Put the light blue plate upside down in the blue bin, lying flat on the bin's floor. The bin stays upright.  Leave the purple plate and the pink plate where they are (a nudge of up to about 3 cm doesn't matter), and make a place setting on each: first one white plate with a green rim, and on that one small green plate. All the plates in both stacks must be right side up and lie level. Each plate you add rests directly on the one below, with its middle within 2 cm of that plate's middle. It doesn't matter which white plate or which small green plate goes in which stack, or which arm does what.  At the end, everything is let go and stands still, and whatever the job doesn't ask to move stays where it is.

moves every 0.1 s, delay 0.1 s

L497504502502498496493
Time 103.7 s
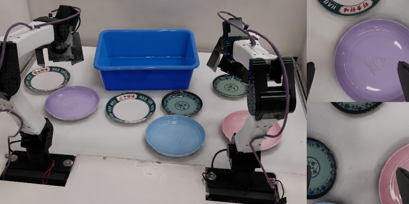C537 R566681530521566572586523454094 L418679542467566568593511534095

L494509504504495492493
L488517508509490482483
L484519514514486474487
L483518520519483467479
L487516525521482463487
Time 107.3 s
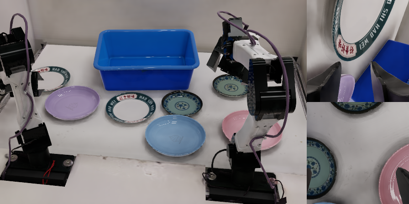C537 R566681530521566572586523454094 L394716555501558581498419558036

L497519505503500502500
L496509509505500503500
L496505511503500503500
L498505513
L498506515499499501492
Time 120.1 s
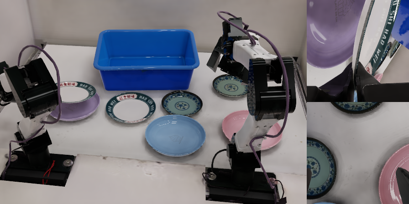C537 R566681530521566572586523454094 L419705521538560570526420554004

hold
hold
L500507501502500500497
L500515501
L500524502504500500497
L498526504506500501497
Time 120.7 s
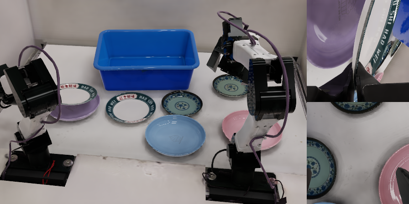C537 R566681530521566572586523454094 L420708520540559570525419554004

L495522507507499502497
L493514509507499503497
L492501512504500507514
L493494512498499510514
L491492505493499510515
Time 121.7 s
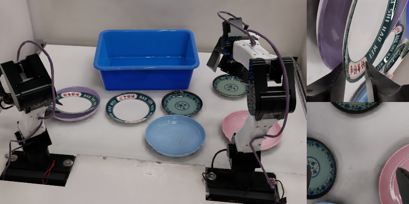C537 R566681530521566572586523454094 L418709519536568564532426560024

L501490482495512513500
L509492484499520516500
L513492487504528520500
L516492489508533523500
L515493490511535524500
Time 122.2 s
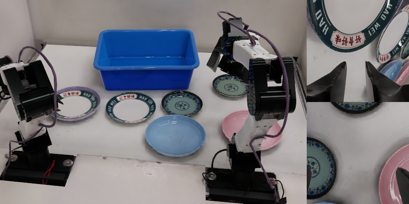C537 R566681530521566572586523454094 L424705514542571557555430545024

L513494492512535525500
L512495493514535525500
L511496495515535525500
L511496496517535524500
L510496498518535524500
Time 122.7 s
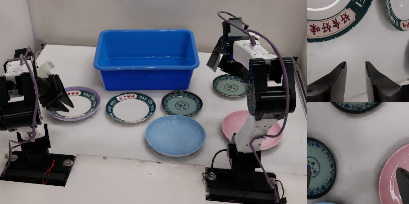C537 R566681530521566572586523454094 L434702510552571547581441498024

L510496499520534523505
L510496500521534523505
L510495502522534522505
L510494505523534521500
L510493508525534519500
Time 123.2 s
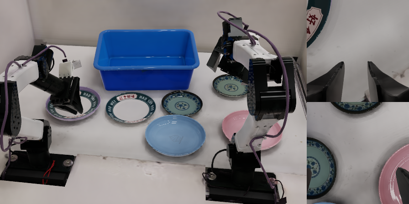C537 R566681530521566572586523454094 L444702504560573533574465443029

L511493510527534518500
L513493511528534516500
L514491511529534515500
L516491512529534514500
L517490513530534513500
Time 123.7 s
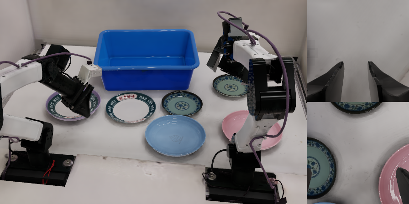C537 R566681530521566572586523454094 L451703501563574523544490411029

L520490513530535512500
L522491513531534511500
L526491513532534509505
L529491512532534508505
L532491512533534507500
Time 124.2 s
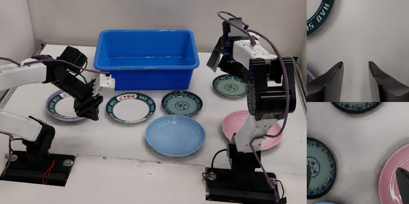C537 R566681530521566572586523454094 L461703497565575511495519402033

L533493511533533506500
L535492510534533504500
L537492510534533503500
L539493509534533502500
L540494508534533501500
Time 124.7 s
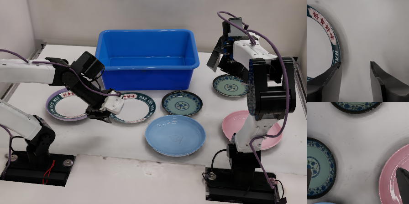C537 R566681530521566572586523454094 L474705493564577501446546429034

L541494508534533500500
L542493507535533498500
L543493505534533496500
L544494504534533495500
L538496505529527495500
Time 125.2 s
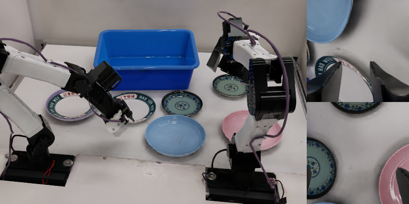C537 R566681530521566572586523454094 L486709490562578495424559471034

L532496506525521495500
L522493509519512495500
L515491510514505496500
L509491511510501497500
L506493510508498498500
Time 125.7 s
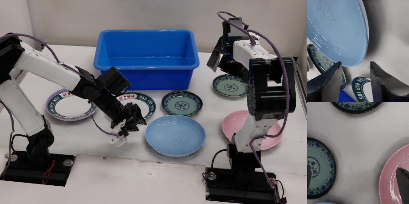C537 R566681530521566572586523454094 L493710489564577494423564498034

L504494510506497499500
L504495510506497499500
L503496509505497500500
L502496507504497500500
L502496505
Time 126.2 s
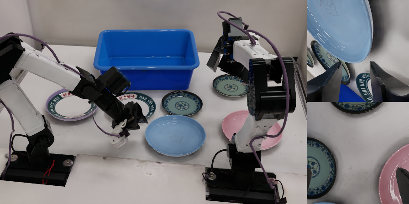C537 R566681530521566572586523454094 L493710491564577498423564500034

L502495503
L503495502
L502496500
L501498499
hold
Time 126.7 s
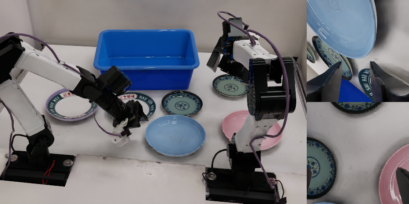C537 R566681530521566572586523454094 L494709492564577501423564500034

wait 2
L501512499
L502525498
L502537497
L498548496
L497540497
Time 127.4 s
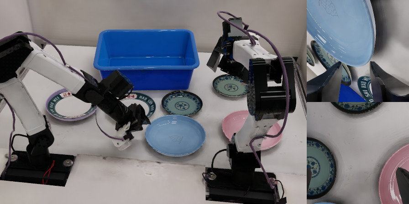C537 R566681530521566572586523454094 L495717492564577500423564500034

L500527499
L506512500501500497500
L508507500
L508507499500500499496
L509506500
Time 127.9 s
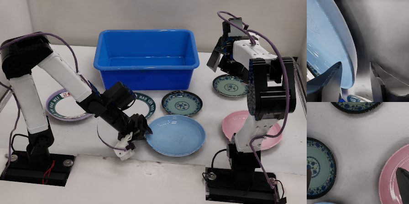C537 R566681530521566572586523454094 L498722491565576499424565501033

L511505500499499501495
L511504500
L506504500
L501504501
L498505501
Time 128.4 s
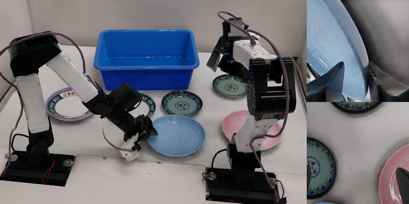C537 R566681530521566572586523454094 L502723491565576499424566501029

L497504501
L497504501
L498504501
L498504501
L498504501
L497504500
L497504500
L497504500
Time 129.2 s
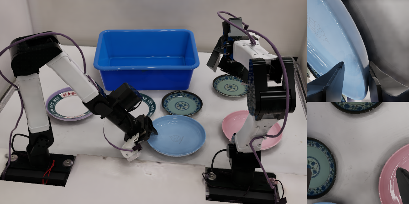C537 R566681530521566572586523454094 L502723491566575500425566500028

L497504500
L497503500
L496503499500500501491
L496503499500500501491
L494500499500500501474
L493496500500500500480
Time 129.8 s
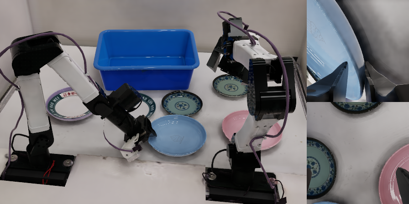C537 R566681530521566572586523454094 L502724491565576500424565500011

L493494499500500500489
L493493498500500500493
L495479498499499499493
L496465499499498498493
L498447505492490494493
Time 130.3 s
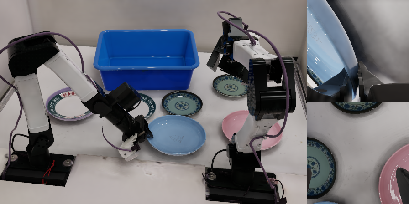C537 R566681530521566572586523454094 L499722490562578499422562498008

L502432513487482490493
L503426524480475486493
L498428529475471485493
L495434531470472484493
L494436530468473483493
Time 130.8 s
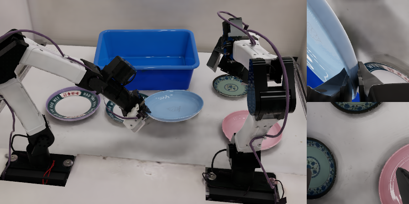C537 R566681530521566572586523454094 L498698501571570506436568463007

L497436530467475481493
L500434531467477479493
L504434532467479477493
L508436534466480476493
L513443537465482476493
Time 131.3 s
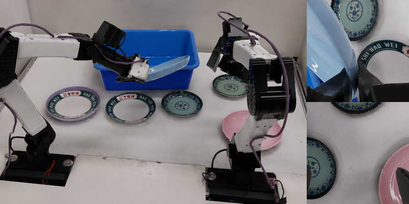C537 R566681530521566572586523454094 L496677519582557512473556421007

L516448539465483476493
L519452541465484475493
L522452543466484474493
L523453544467484473493
L522453546469484473493
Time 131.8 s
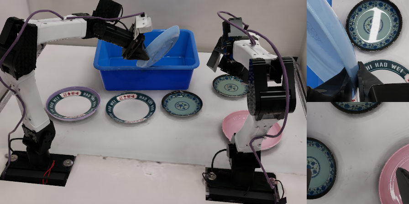C537 R566681530521566572586523454094 L500668538589544515509515402007

L520456546469484473493
L517460546469484474493
L516464545469484475493
L514466545470483476493
L513469544470483477493
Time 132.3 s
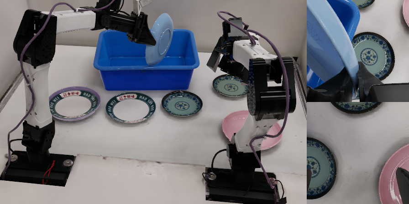C537 R566681530521566572586523454094 L505664558592532524534467412007

L512471545470483477493
L511473546470482477493
L510475548471481478493
L509477548471480478493
L508478549472479478493
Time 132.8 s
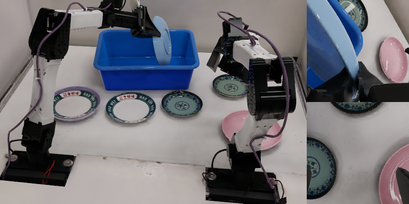C537 R566681530521566572586523454094 L508667575590528533542426448007

L507480549472479477493
L507482550472478476493
L506486549474479475493
L506489547475479474493
L505488538482483477493
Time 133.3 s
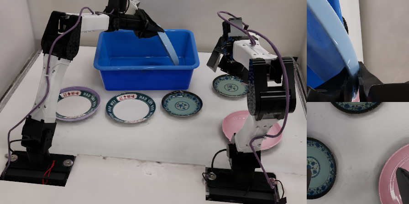C537 R566681530521566572586523454094 L511674592585528545532405497007

L504486531488486479493
L503475521497491484493
L501466515505494488493
L500462510509497491493
L500463508511498493493
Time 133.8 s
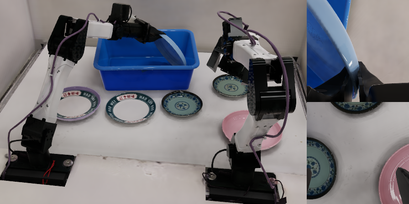C537 R566681530521566572586523454094 L511680598582527551520404520007

L500465507511499494493
L500466506511499495493
L500469505511500495493
L499473504509500496493
L499481502507500498493
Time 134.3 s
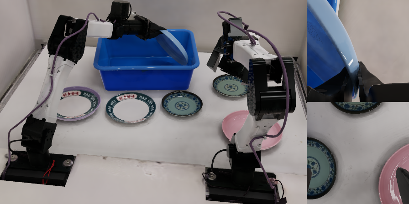C537 R566681530521566572586523454094 L512674600582520553515402514007

L499487500504500499493
L499491499
L500493498
L500494498
L500494498
L500494498
L500495498
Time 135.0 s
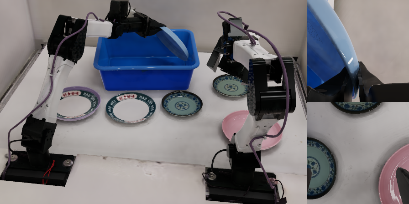C537 R566681530521566572586523454094 L511672600582518554514402511007

L500496498
hold
L500502499
L501505499
L501505500
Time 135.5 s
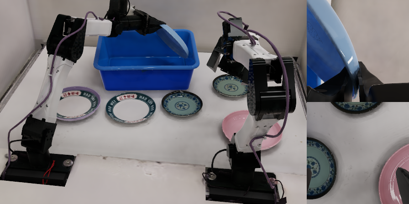C537 R566681530521566572586523454094 L511670600583517554514401510007

L501505500
L500505500
L500504500
L500504500
L500503500
R496503499500500503493 L500510500
R493507499500499506493 L500516500
R485515497499498514477 L500525500
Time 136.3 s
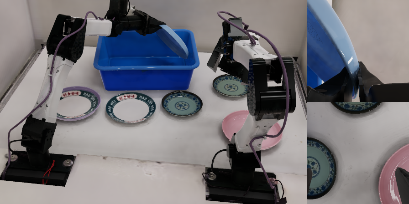C537 R566682530521566572586523454088 L511670600583517554514402510007

R477523496497497522482 L501533500
R470531494495497530469 L500539500
R464534495495496534481 L501543501
R457540495493495539473 L501539501
R452542495491494543486 L501538502
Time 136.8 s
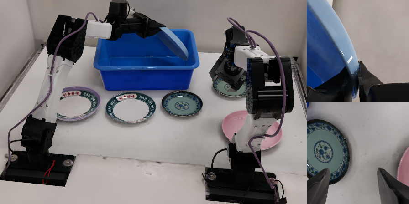C537 R558693527499574567577544454048 L511673600583515554513401508007

R452538496488495543487 L498537500496500502514
R455532497487495543500 L495535498495500504500
R461523499489496535500 L490536493493500506517
R468517499491496528500 L484535490491500509506
R477507499495497519500 L475543484487500514520
